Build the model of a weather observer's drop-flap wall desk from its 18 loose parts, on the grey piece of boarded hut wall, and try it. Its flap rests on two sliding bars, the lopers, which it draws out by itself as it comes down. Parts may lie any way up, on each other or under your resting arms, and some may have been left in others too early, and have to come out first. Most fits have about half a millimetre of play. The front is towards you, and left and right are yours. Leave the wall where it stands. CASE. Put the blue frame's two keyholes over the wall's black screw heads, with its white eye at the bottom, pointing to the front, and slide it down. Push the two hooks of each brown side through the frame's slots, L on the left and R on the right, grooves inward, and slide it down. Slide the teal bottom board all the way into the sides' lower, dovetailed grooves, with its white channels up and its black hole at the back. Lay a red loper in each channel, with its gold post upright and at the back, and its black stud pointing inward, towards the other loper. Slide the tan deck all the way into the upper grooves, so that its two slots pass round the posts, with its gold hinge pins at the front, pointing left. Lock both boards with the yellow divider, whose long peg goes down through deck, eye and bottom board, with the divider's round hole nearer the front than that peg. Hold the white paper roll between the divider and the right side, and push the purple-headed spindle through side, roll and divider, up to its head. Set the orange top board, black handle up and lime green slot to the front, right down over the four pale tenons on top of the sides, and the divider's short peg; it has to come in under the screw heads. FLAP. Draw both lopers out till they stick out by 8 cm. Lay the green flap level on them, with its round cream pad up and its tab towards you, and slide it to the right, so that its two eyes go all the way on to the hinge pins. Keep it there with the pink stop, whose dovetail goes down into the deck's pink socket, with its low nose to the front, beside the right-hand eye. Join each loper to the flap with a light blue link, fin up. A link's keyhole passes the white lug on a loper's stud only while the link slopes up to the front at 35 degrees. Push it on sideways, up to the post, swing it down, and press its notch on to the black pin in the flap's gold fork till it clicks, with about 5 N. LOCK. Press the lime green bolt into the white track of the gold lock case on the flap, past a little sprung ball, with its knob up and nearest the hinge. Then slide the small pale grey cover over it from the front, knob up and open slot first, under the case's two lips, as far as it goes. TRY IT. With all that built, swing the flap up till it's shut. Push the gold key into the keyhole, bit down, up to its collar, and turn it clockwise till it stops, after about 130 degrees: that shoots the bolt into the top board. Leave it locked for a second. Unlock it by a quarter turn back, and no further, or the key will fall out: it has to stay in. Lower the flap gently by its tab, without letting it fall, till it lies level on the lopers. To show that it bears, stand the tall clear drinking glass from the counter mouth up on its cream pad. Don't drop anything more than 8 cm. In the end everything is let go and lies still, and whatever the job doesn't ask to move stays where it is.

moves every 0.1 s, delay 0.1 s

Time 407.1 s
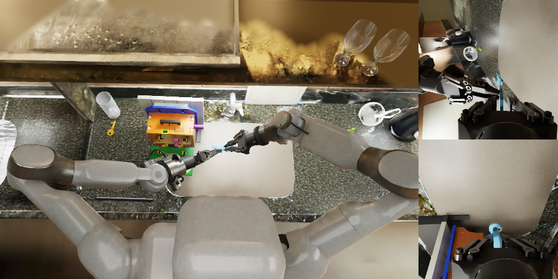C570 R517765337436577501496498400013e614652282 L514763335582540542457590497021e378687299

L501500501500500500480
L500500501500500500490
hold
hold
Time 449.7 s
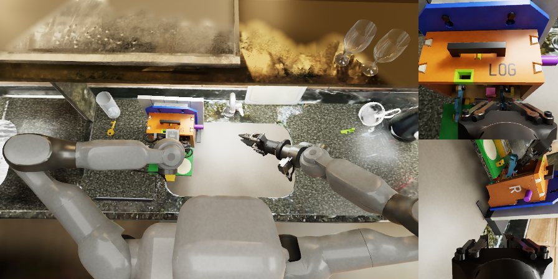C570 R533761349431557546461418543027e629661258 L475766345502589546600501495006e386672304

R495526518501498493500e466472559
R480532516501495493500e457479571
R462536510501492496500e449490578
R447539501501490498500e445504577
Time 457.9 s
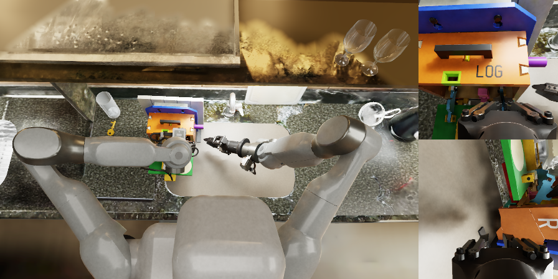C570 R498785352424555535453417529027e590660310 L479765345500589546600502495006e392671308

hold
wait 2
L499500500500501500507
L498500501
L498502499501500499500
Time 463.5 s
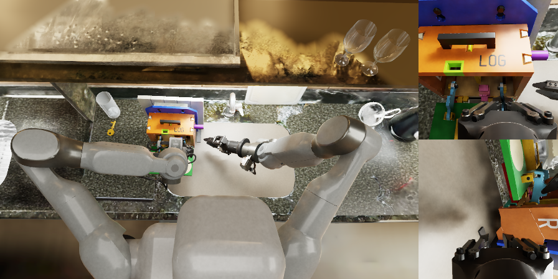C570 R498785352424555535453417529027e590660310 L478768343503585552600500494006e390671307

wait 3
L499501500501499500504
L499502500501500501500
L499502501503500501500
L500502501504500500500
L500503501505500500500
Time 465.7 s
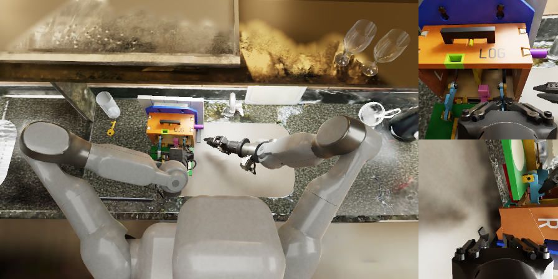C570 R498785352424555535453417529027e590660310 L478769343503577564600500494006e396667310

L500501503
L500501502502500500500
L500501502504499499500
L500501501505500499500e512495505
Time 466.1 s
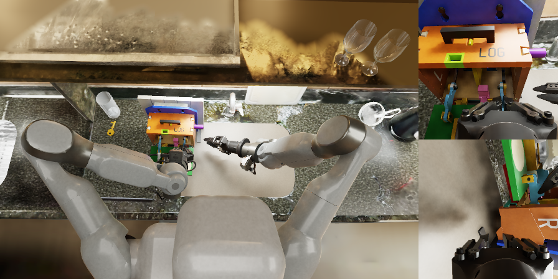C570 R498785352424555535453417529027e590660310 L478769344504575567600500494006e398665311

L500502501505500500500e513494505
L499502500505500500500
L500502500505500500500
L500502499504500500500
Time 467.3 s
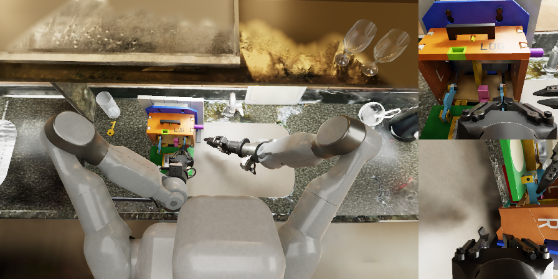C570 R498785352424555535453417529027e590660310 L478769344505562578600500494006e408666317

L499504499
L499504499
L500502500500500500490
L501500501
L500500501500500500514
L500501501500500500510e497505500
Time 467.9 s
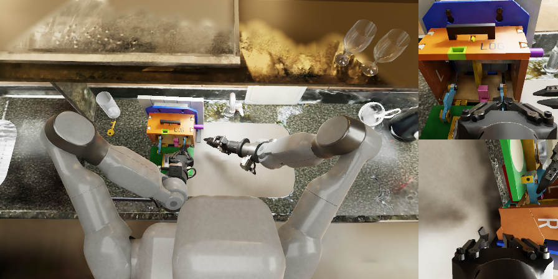C570 R498785352424555535453417529027e590660310 L478769344504562578600500494007e408667317

L501501501500500500507e497505500
L502499501
L502498501
L502498501
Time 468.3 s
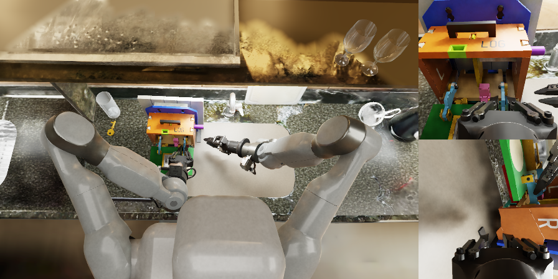C570 R498785352424555535453417529027e590660310 L478770343504563578600501494015e408668317

L501496498
L501494494
L500490489
L500486485
L501491489e497500499
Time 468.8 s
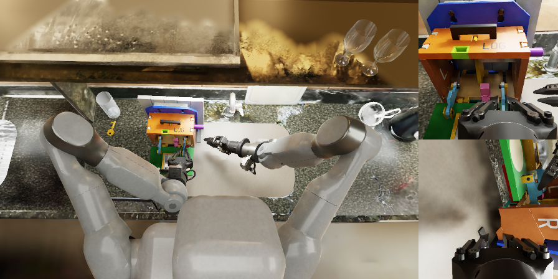C570 R498785352424555535453417529027e590660310 L478767341504562578600501495015e408667317

L502497495e497504500
hold
hold
hold
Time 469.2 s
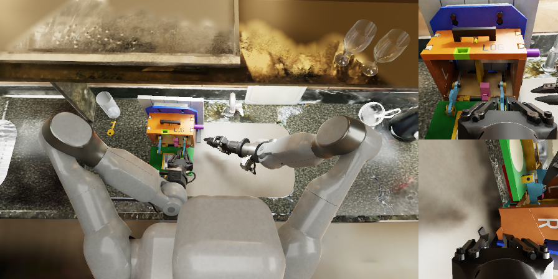C570 R498785352424555535453417529027e590660310 L478766339504562578600500494015e407666316

L503497504496506504515
L505493508492512508515
L504487512494514506510
L502487511495515504500
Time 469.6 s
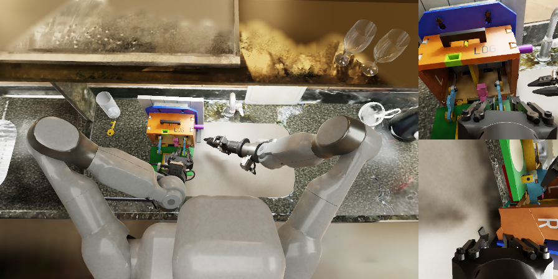C570 R498785352424555535453417529027e590660310 L480765339509569572598507481029e400663311

L498490506495515503500e469479466
L496491504496516502500e470482464
L493493501497517502500
L492494501498516501500
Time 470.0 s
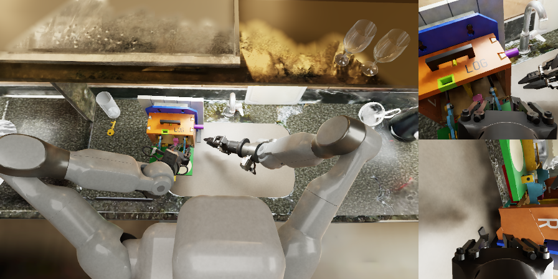C570 R498785352424555535453417529027e590660310 L480761340524575562589508456030e387656296

L491495498498516501500
L490495497499517501500
L489495495499517501500
L488497494499517501500
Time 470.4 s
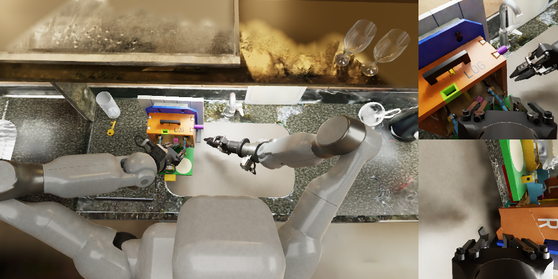C570 R498785352424555535453417529027e590660310 L478760338538577551574508433030e375657281

L487497494499517501500
L486498493499516502500
L486498493500516503500e497490480
L486498492499517504500e503481485
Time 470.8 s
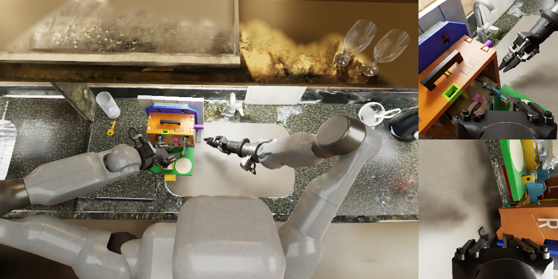C570 R498785352424555535453417529027e590660310 L474759333549578538552508415030e368659269

L485499492499517505500
L485499492499516505500
L485499490498516507500e513475499
L485499491498516508500e518470503
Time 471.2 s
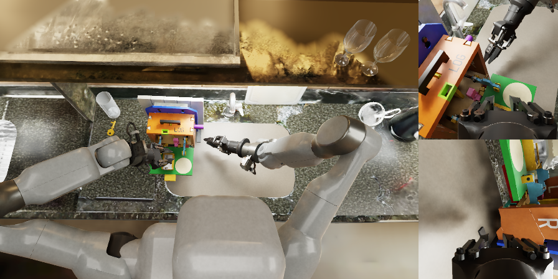C570 R498785352424555535453417529027e590660310 L469759328551583522528509404030e369654265

L490500497499509505500
L492500497498506504500
L491501493497509505500
L491500495498509506500
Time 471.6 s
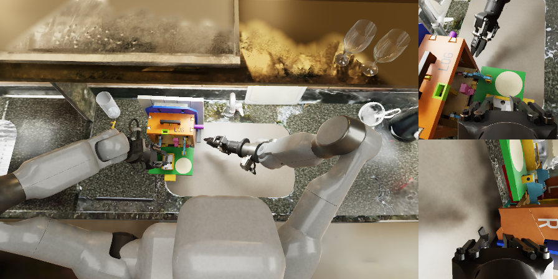C570 R498785352424555535453417529027e590660310 L465759324547587511511507401030e374646267

L495499499499505503500
L497499499499504502500
L496500497499505503500
L496500497499505504500
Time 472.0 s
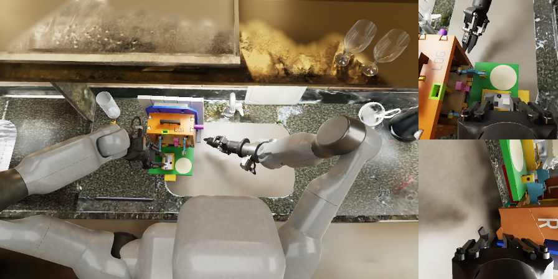C570 R498785352424555535453417529027e590660310 L462759322543590505502505400030e377643268

L496500497498504503500
L496500498498504503500
L496501498498504503500
L497500498499504502500
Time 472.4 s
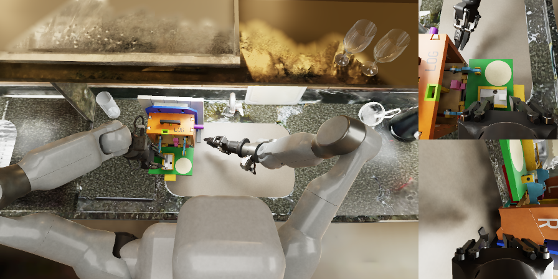C570 R498785352424555535453417529027e590660310 L460759321539592500496502400030e380640270

hold
hold
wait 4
L502506501499499501500
L504512501499498501500
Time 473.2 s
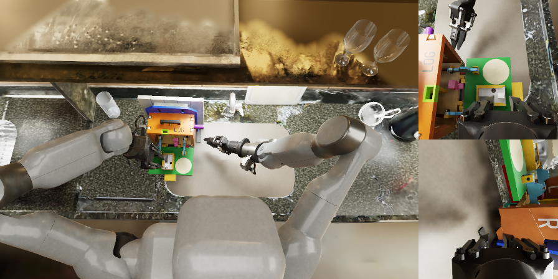C570 R498785352424555535453417529027e590660310 L460759320538593499494501400030e381639271

L504516500
L503515498
L503513498
L503510499
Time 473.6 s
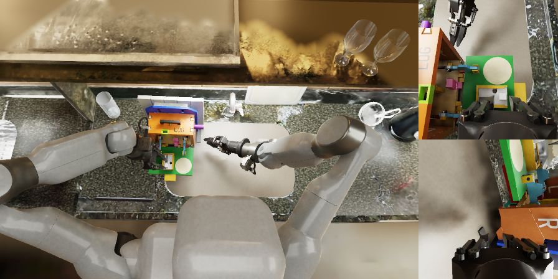C570 R498785352424555535453417529027e590660310 L461765321537593499495501400030e382641276

L502508499
L501507499
L501506499
L502505499
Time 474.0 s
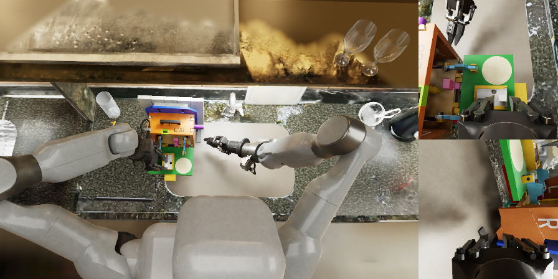C570 R498785352424555535453417529027e590660310 L462768321537593499495500400030e383642279

L502505500
L502505500
L501504500
L500502500
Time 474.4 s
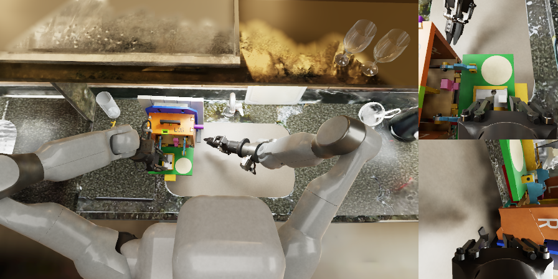C570 R498785352424555535453417529027e590660310 L462770321537593498495500400030e383642280

hold
L500501500500500500476
L500501500500500500476
L500501500500500500486
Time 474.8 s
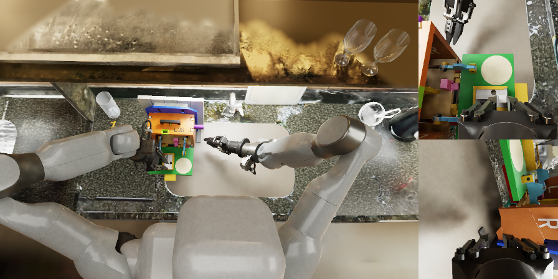C570 R498785352424555535453417529027e590660310 L462770320537593498495500400017e383643280

L500500500500500500493
L500500500500500500493
L500500500500500500493
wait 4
L500500499
L500500497
L500500496
L500500495
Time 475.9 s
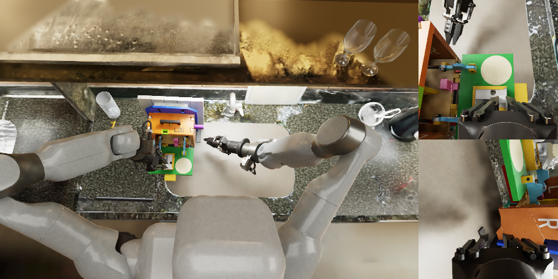C570 R498785352424555535453417529027e590660310 L462770320537593499495501400014e383643280

L500499494
L499499492
L499500492
L499500495
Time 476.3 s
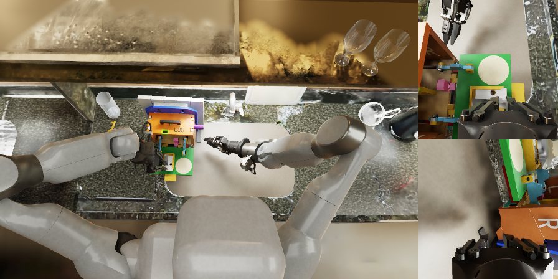C570 R498785352424555535453417529027e590660310 L462770319537593499495501400014e383643279

L499500495
L499500494
L499500493
L500499495
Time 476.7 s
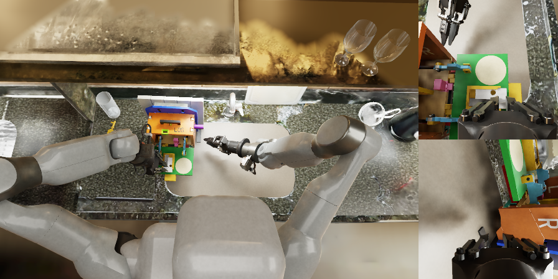C570 R498785352424555535453417529027e590660310 L462770317537593499495501400014e382643279

L500499494
L499500494
L499500493
L499500495
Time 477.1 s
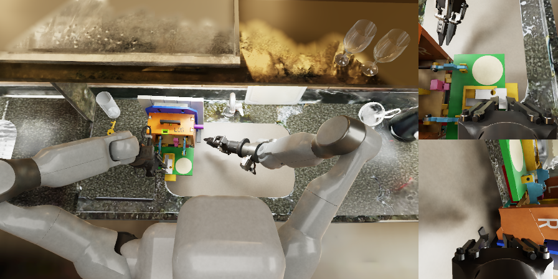C570 R498785352424555535453417529027e590660310 L462770315537593499495501400014e382643278

L500499495
L499499494
L499500493
L499500495
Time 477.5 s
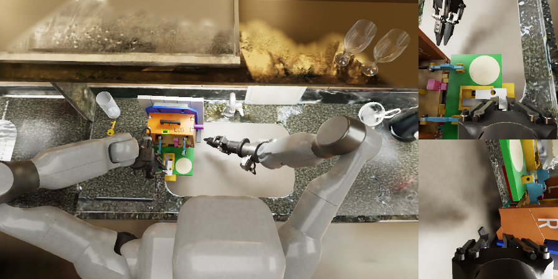C570 R498785352424555535453417529027e590660310 L462770314537593498495500400014e381643277

L500499495
L500499494
L499500494
L499500496
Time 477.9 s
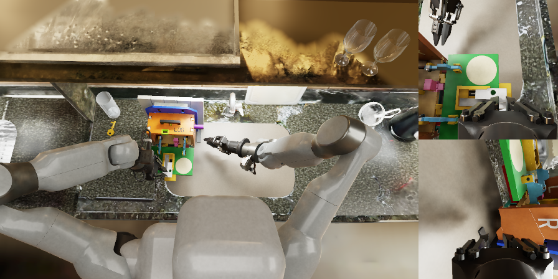C570 R498785352424555535453417529027e590660310 L462770312537593498495500400014e380643276

L500500495
L500499494
L499499493
L499500495
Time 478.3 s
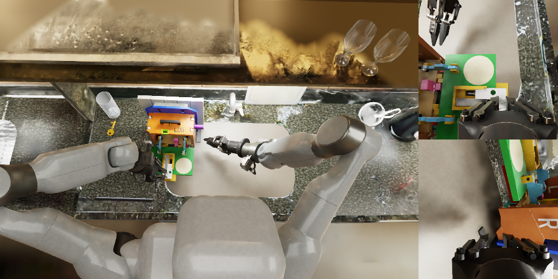C570 R498785352424555535453417529027e590660310 L462770311537593499495501400014e380643275

L499500495
L499500495e502496498
L500500494e502495498
L500499494
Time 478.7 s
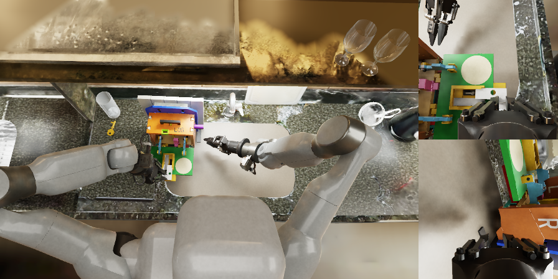C570 R498785352424555535453417529027e590660310 L462770309537593499495501400014e380642274

L500499494
L499499494
L499500493
L500500495
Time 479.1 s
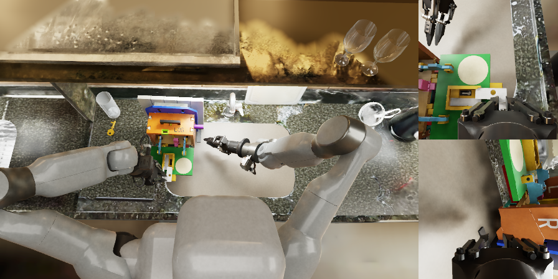C570 R498785352424555535453417529027e590660310 L462770308537593498495501400014e380641273

L500500495
L499499494
L499499493
L500500495
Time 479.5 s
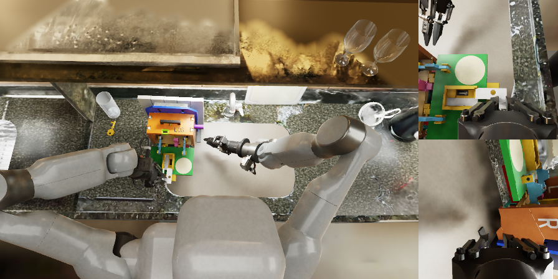C570 R498785352424555535453417529027e590660310 L462770306537593498495500400014e379642272

L500500495
L499500495
L499499494e502496497
L500499496e503495498
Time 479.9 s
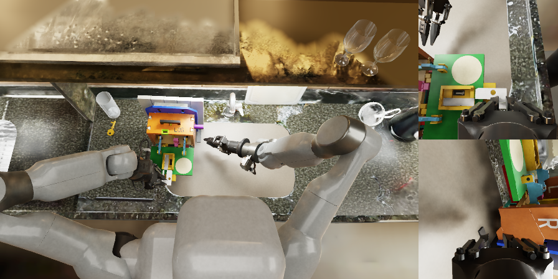C570 R498785352424555535453417529027e590660310 L462770304537593498495500400014e379641271

L500499497
L500500498
L500500498
L500499498
L500499498
hold
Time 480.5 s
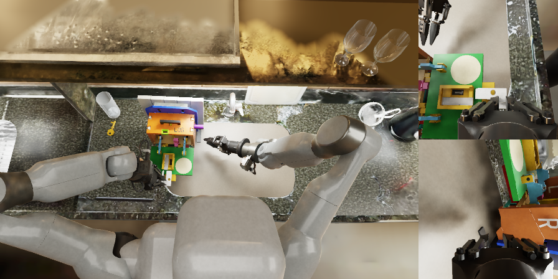C570 R498785352424555535453417529027e591660310 L461770304537593499495501400014e380640271

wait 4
R505498503e505500497
R519493509503500502500e517502490
R539488516507501505500e533506480
R557488517508503506500e545510471
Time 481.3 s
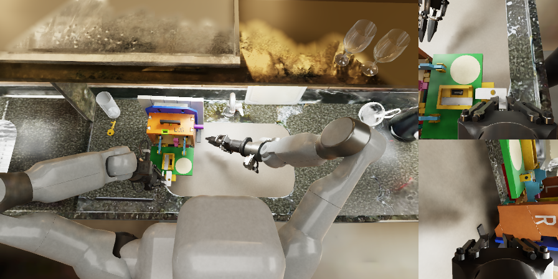C570 R502782354422552535455415525027e595661307 L461770304537593498495500400014e380640271

R568491512508503505500e550513463
R570494503507503505500e549515458
R566500495505504504500e543516459
R554504490503503503500e534515464
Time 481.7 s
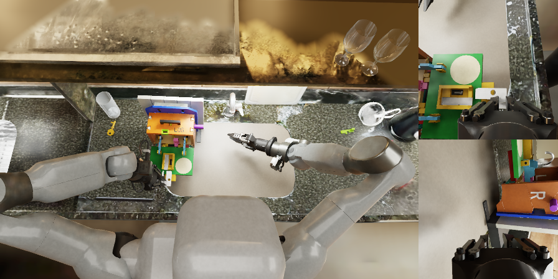C570 R526779356419542540461409516027e612666295 L461770304537593498495500400014e380640271

R534503493501502502500e521510476
R516501499e509504489
R504499500
hold
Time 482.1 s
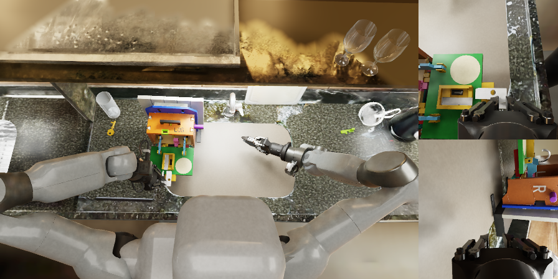C570 R538780353419540543463408515027e620669286 L461770304537593498495500400014e380640271

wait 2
R503499500501500500500e501500498
R507497503503498498500e503498495
R515496506505496495500e505497491
R524493510507495492500e507495486
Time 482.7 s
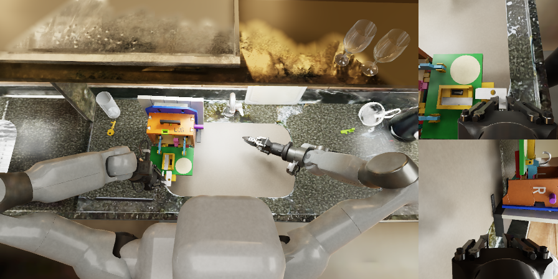C570 R539780353418540542461409512027e621669285 L461770304537593498495500400014e380640271

R533492513509495490500e509494482
R542492515510494488500e510495478
R551494516511494485500e511496475
R560494518512495483500e512497473
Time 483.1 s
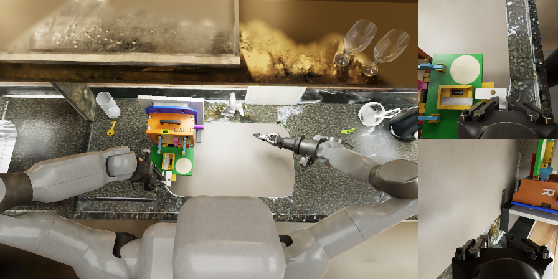C570 R553778357421548539447416496027e624667278 L461770304537593498495500400014e380640271

R569494517511495481500e512498471
R577495517510497479500e512501470
R585495517509499478500e512503469
R590496514508500477500e511507470
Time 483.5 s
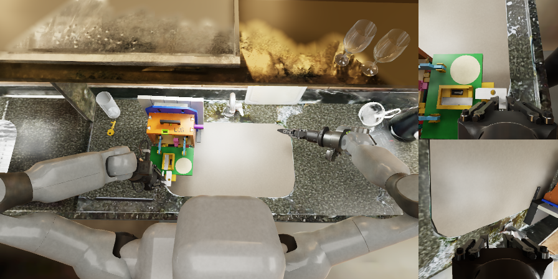C570 R581778362434564540426437479027e629666267 L461770304537593498495500400014e380640271

R595496512507501477500e510509471
R595495507505503478500e509512474
R595495504504505479500e508513475
R589495500503505481500e507514478
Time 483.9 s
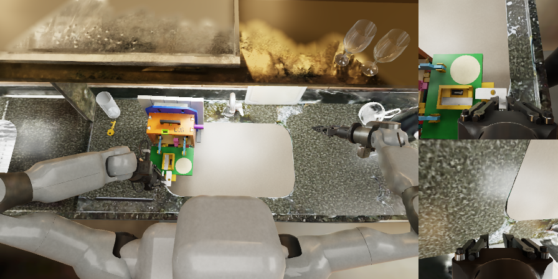C570 R620778365460579545409467476027e633670256 L461770304537593498495500400014e380640271

R584495496502506483500e506515482
R576496494501506485500e505514484
R565496492500506487500e504513488
R552496493500505490500e503511490
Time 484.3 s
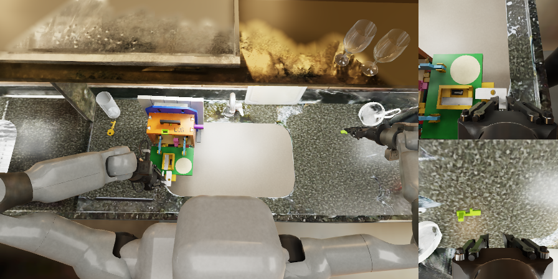C570 R653777362484586548402492482027e635675249 L461770304537593498495500400014e380640271

R537497494500504493500e502508493
R521498497501503496500e501505496
R508499499e501502498
R502500500
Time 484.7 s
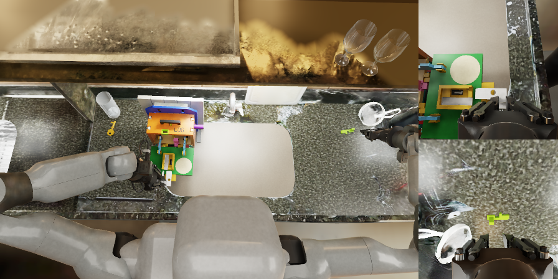C570 R667776360494587549401501487027e636677246 L461770304537593498495500400014e380640271

hold
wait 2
R500503503500500500492
R500506505500500500492
R501508504499500500494
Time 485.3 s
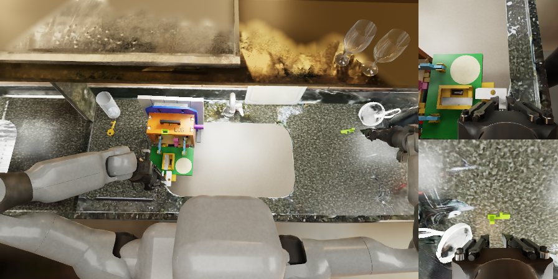C570 R667777361494587549401501487023e636678247 L461770304537593498495500400014e380640271

R501509503
R501507503e500504506
R501505503e500504505
R501505503
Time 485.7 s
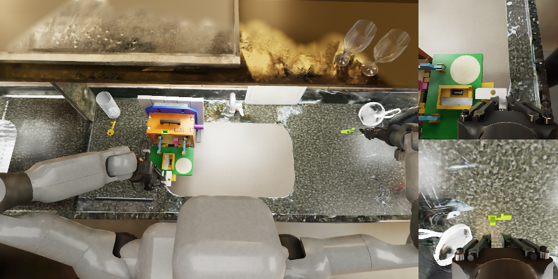C570 R667779363494587549401501486020e636679249 L461770304537593498495500400014e380640271

R501506502
R502504502
R502503503
R501503503
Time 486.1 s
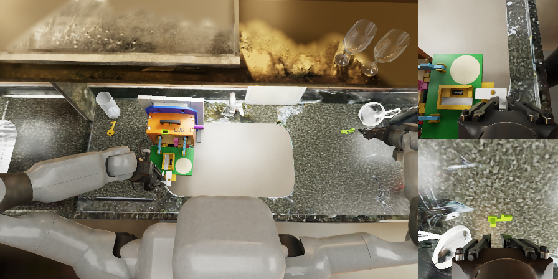C570 R667782364494587549401501487020e636679251 L461770304537593498495500400014e380640271

R501503503
R501503504
R502503504
R501503503
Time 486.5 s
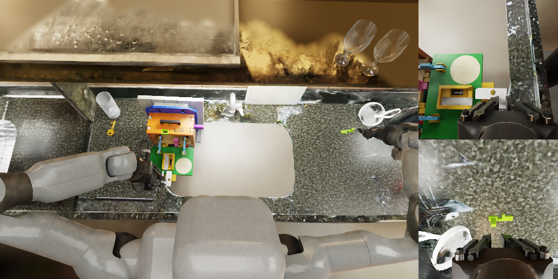C570 R667783365494587549401501487020e635679254 L461770304537593498495500400014e380640271

R501503503
R501503503
R501502502
Re498495506
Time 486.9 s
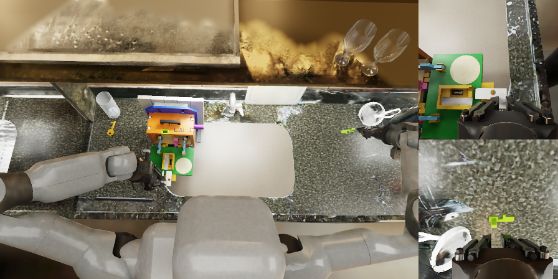C570 R667785366494587548401501487020e635678256 L461770304537593498495500400014e380640271

R501498502e498495505
R502499500
R501499501
hold
